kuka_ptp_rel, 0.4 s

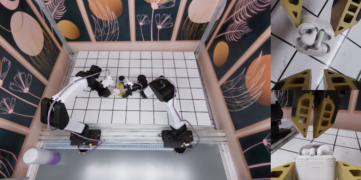R joints 36 131 60 73 -72 1, 279 91 110, -30 96 1, 96 29 3, 45. L joints -18 84 64 -58 26 36, 251 149 131, 3 -46 -89, -84 -49 22, 9. Camera -186 -53 947, 49 2 -87, 1 -100 -2

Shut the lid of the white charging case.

R: PTP_REL {A1 0.34, A2 -0.16, A3 -0.28, A4 -0.14, A5 -0.18, A6 -0.29}
R: GRIP(30.8)
L: PTP_REL {A1 4.05, A2 -2.31, A3 -9.02, A4 9.88, A5 4.62, A6 11.57}
L: GRIP(0.0)
